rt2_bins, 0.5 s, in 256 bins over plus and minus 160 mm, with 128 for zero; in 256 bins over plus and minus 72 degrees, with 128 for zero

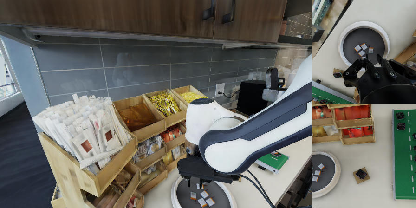R 405 186 70, 2 -1 -100, 73 68 0, 39. Camera 167 491 528, 81 -49 -32, -53 -85 -4

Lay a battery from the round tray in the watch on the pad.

0 128 129 128 128 128 128 141
